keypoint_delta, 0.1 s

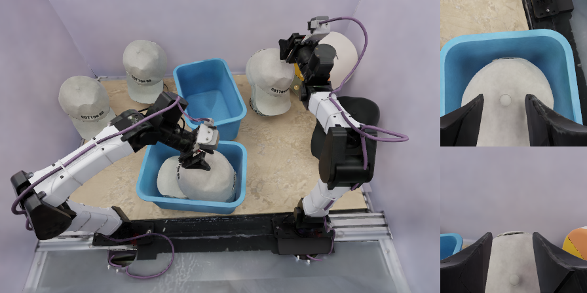R 222 536 716, -24 -15 96, 96 13 26, 46. L -38 631 319, 80 58 -14, -19 2 -98, 46. Camera 893, -1 87 50, 100 1 0

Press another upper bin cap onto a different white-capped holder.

R500500500500500500500500500 L508516500499499492502502501
